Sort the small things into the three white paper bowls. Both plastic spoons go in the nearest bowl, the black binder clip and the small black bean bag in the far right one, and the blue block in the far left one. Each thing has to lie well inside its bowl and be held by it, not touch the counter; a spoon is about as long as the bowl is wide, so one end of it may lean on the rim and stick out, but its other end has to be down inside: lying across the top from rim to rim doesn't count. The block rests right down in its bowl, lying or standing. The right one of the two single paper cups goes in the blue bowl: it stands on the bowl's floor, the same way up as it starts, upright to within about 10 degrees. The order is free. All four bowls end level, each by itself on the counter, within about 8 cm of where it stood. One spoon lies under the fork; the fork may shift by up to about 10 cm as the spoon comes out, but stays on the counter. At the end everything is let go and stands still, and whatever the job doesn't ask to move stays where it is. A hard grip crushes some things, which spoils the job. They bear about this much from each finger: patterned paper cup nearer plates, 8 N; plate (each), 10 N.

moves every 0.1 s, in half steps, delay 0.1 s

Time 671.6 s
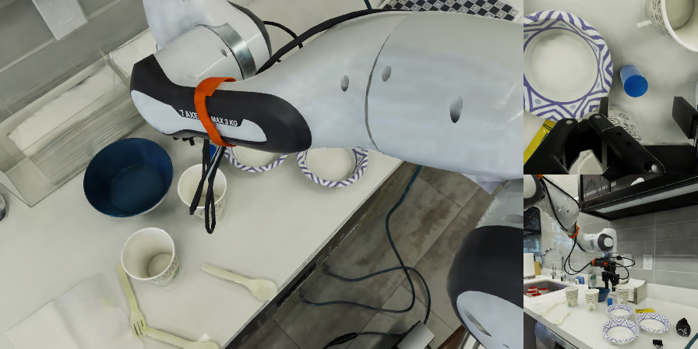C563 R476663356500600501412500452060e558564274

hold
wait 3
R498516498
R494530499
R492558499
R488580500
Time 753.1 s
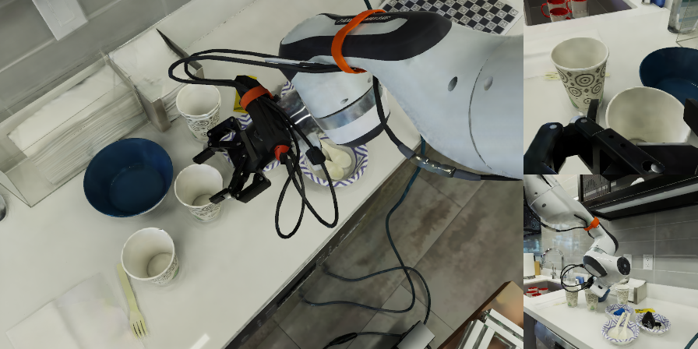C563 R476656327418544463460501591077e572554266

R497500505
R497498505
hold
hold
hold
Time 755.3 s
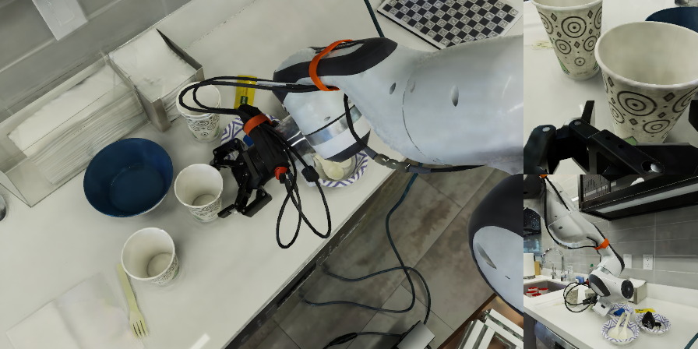C563 R475677328419543461458502591084e565563278

R484506503
R493506505
R495506507
R495504507
R497504505
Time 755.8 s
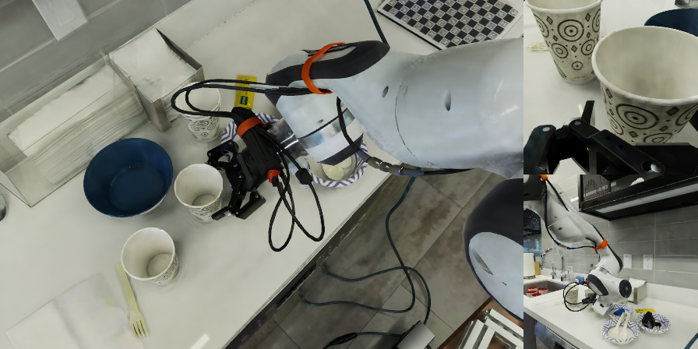C563 R473677328418543462459502591084e564563278

R496502501
hold
hold
hold
hold
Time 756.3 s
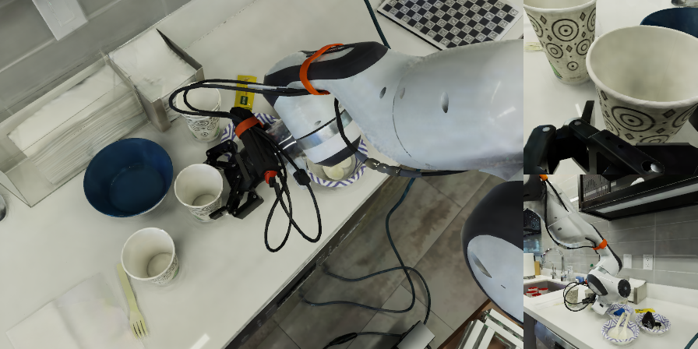C563 R472677329418544463460501592084e564563277

hold
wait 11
R502498500500500500494
R502498500500500500494
R502498500500500500495
hold
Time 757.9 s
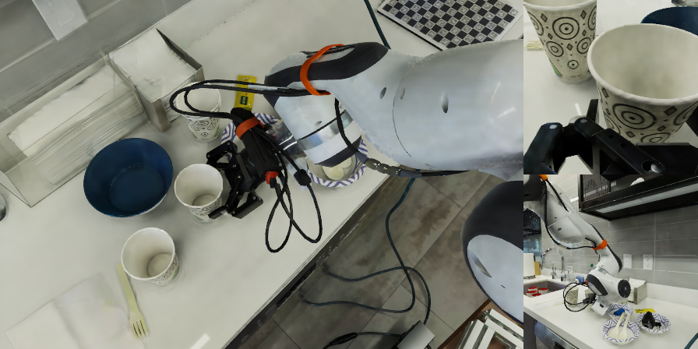C563 R472678329418544463460501592077e564563277

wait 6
R503486495
R507476493
R507462493
R507452493
R507440495
R507432493
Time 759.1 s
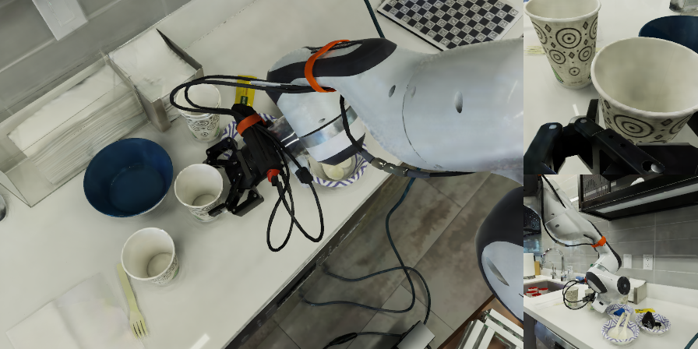C563 R472673329417544464460499592078e565561275

R507418491
R506408489
R508420488495498497500
R508436488495498497500
R508464488495498497500
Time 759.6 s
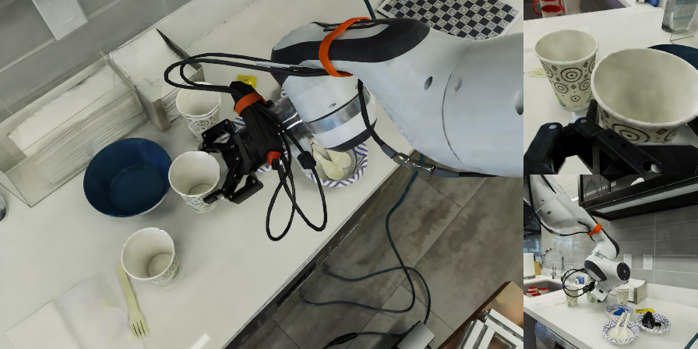C563 R472659329417543466461498592078e570556269

R508486486495496495500
R506498489493496495500
R506500489493496495500
R505500491493496495500
R505500493495498495500
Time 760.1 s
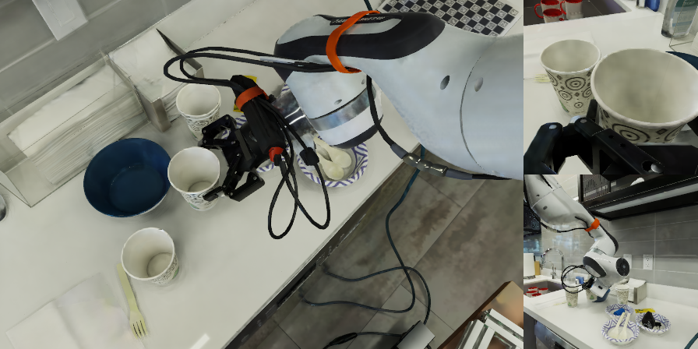C563 R473656328417543465461498592078e571554267

R501498496
hold
R498496500
R498496500
hold
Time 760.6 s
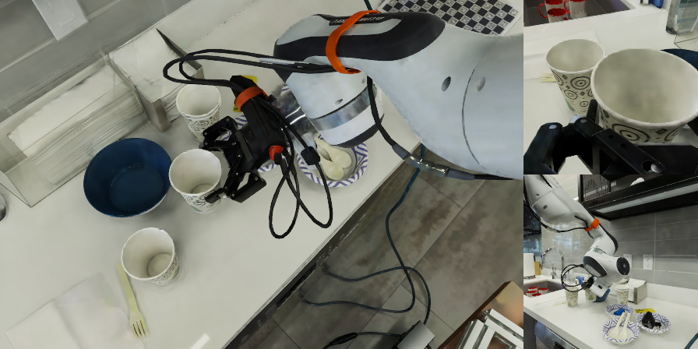C563 R474656328418544464460501592078e571554267

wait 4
R487494506500504500500
R477486510500510498500
R449480521502522498500
R422476532501532496500
R387480540502538498500
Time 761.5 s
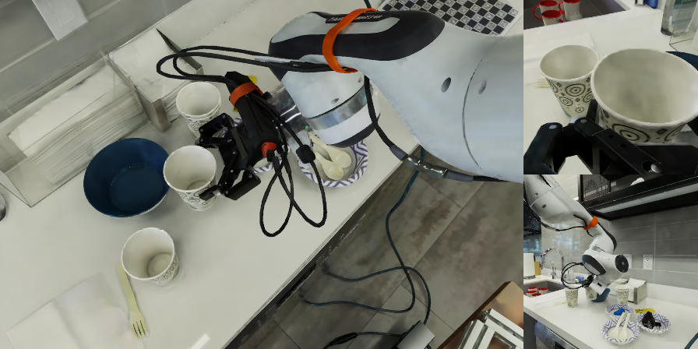C563 R470654329417545468464501593078e570554266

R361486544502540498500
R347500553500544500500
R338516560498546502500
R358548561496542503500
R380574557497538505500
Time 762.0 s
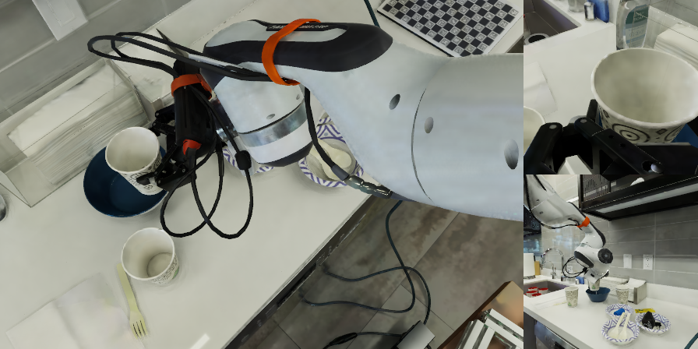C563 R446649335412545489488500599078e564556264

R421600548496526503500
R454614540498516502500
R477604532502510500500
R489588528504506499500
R492568524504506501500
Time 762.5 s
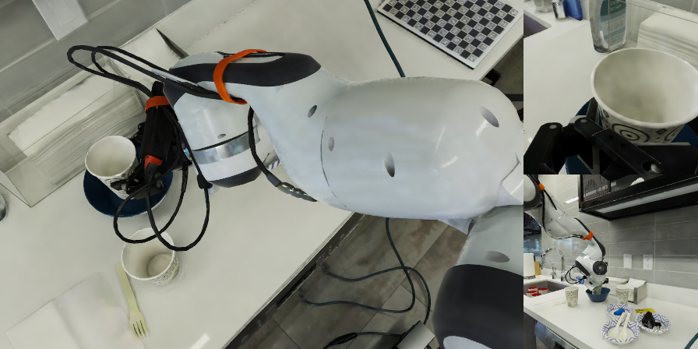C563 R435663339410544498500504600078e553564270

R494556521504506501500
R495548519504504501500
R494546515
R498536513
R502528510
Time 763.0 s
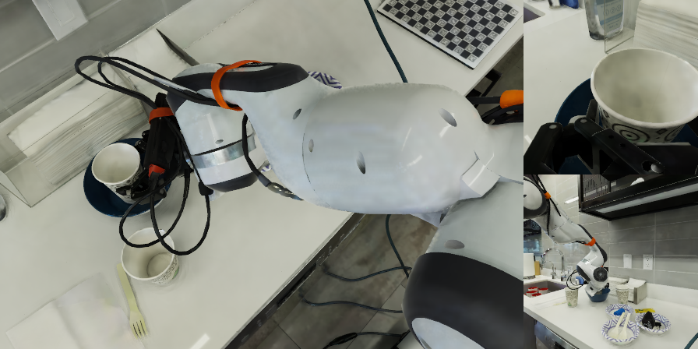C563 R434670340411545499500503600078e550568273

R502522510502504502506
R501520508502504502506
R501520508502504502505
R501520508
R501520508
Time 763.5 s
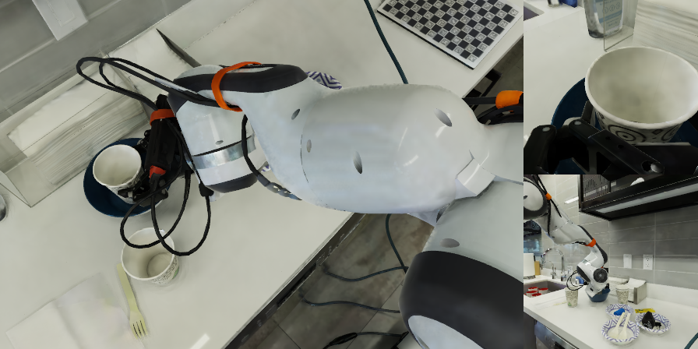C563 R434671340411545499501503600084e550568273

R501520508
R501518506
R499514504
R499508504
R497502505
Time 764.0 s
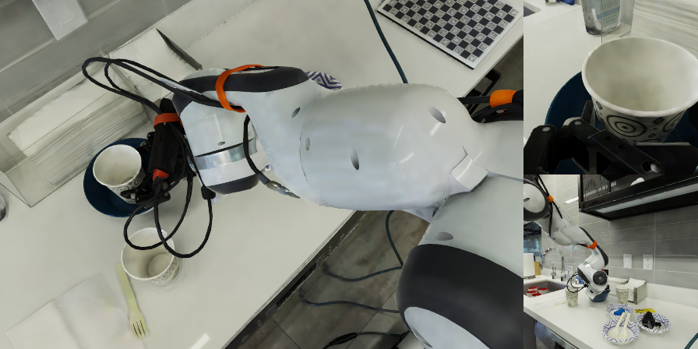C563 R435674341410544501502502600084e550569274

R496498503
R498496502
hold
hold
hold
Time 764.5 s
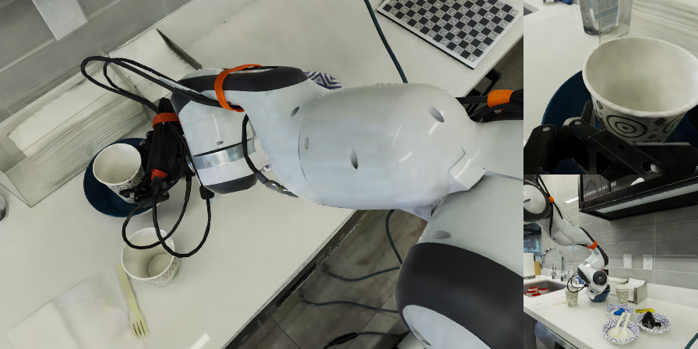C563 R434673341410544501502501600084e550569275

hold
R517500495
R535498490
R559490490
R579482486
R588448483
R592420480
R587392477
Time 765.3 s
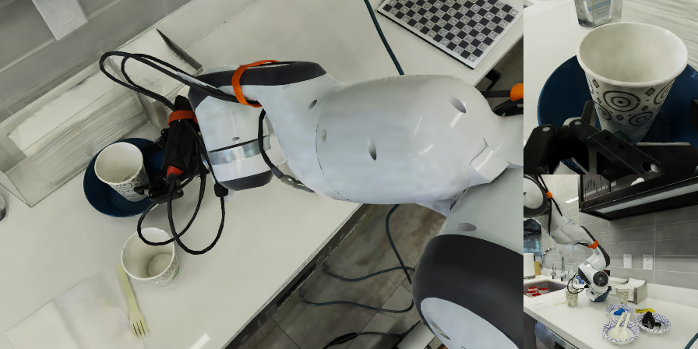C563 R442673343411545503504501600084e554567274

R582376472498494502500
R566394468494494501500
R553418465494494501500
R541454465494494501500
R531480466492494499500
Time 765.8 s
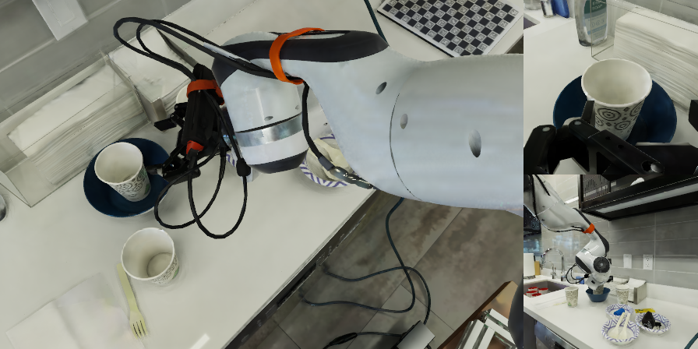C563 R451655344410544505504499600084e563557267

R525494469492494499500
R520496472492496499500
R518494475494496501500
R516492477494496501500
R515492481496496501500
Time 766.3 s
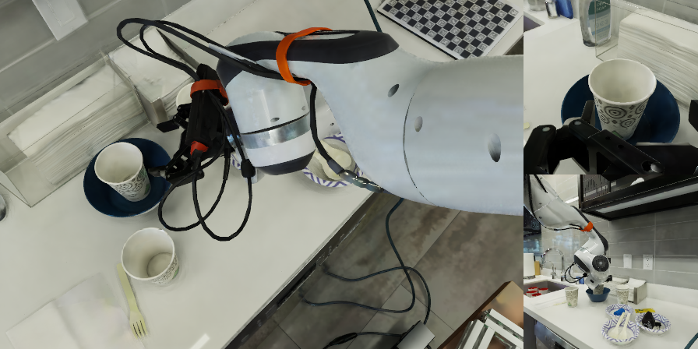C563 R453655342410544503503500600084e565556265

R512492486
R507494491
R501498494
hold
R496502501
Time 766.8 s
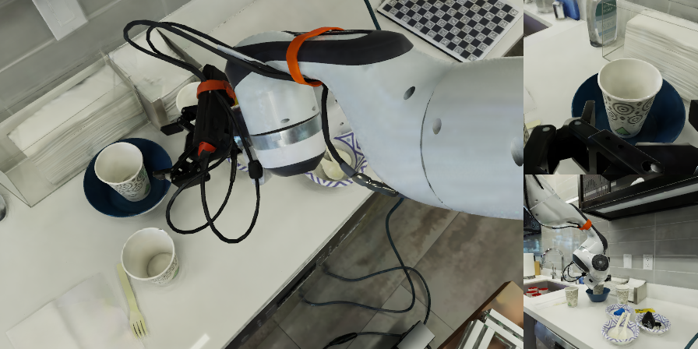C563 R455653340410544501502502600084e566554263

R496504503
R497502505
R497502505
R497502505
R497502505
R497502505
R497502505
R497502505
R497502505
R497502505
R497502505
R497502505
R497502505
R498504502
R498504502
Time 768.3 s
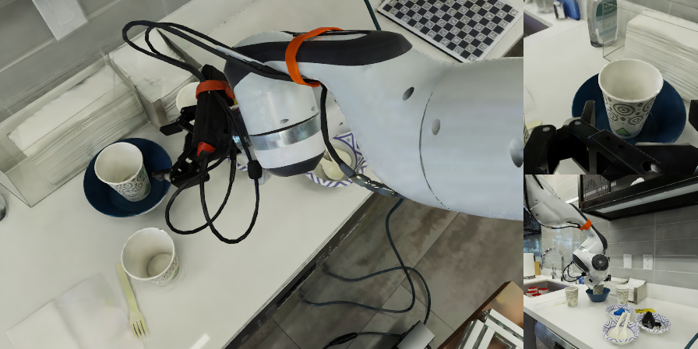C563 R455653340410544501502502600084e566554263

hold
hold
hold
hold
hold
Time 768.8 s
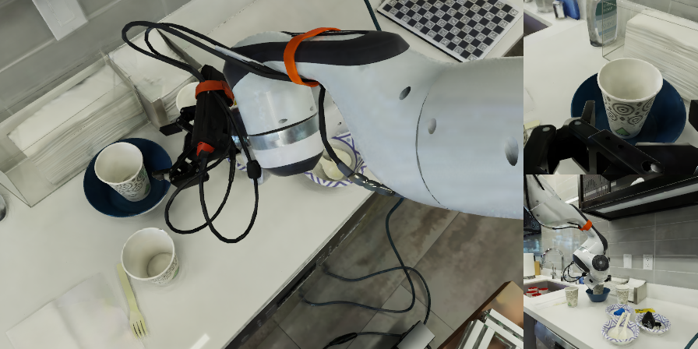C563 R455654340410544501502502600084e566555264

hold
hold
hold
hold
hold
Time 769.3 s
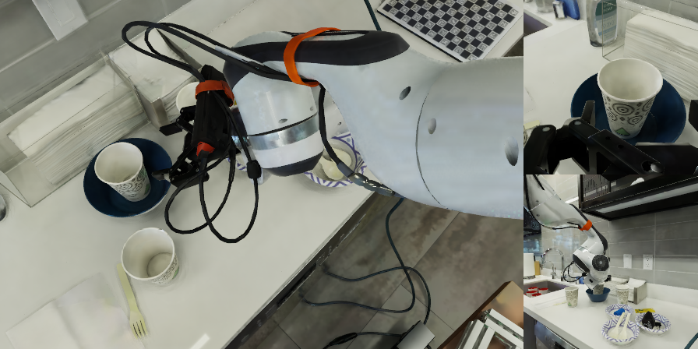C563 R455654340410544501502502600084e566555264

hold
hold
hold
hold
hold
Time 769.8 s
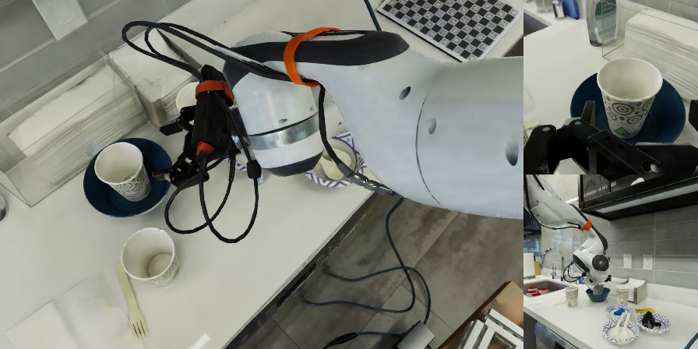C563 R455654341410544501502502600084e566555264

done
